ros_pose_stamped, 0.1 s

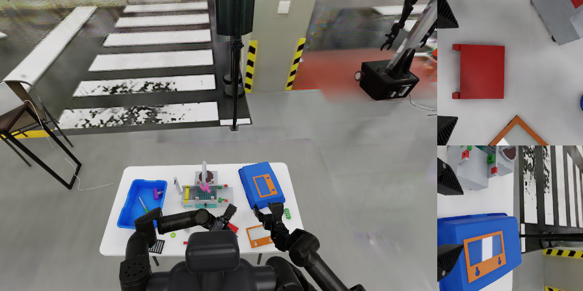R 377 -263 237, 83 11 -54, 8 -99 -6, 64. L 308 -71 61, 20 -16 -97, -58 -81 1, 104. Camera -77 -35 1304, 64 -1 -77, -5 -100 -2
right_pose: {position: {x: 0.3772, y: -0.2635, z: 0.2374}, orientation: {x: -0.878, y: -0.022, z: -0.475, w: 0.048}}
right_gripper: {position: 0.0638}
left_pose: {position: {x: 0.3080, y: -0.0710, z: 0.0608}, orientation: {x: 0.944, y: -0.302, z: 0.123, w: 0.046}}
left_gripper: {position: 0.1040}

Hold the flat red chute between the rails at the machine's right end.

right_pose: {position: {x: 0.3772, y: -0.2636, z: 0.2375}, orientation: {x: -0.878, y: -0.022, z: -0.475, w: 0.048}}
right_gripper: {position: 0.0629}
left_pose: {position: {x: 0.3088, y: -0.0715, z: 0.0619}, orientation: {x: 0.944, y: -0.303, z: 0.125, w: 0.044}}
left_gripper: {position: 0.1039}
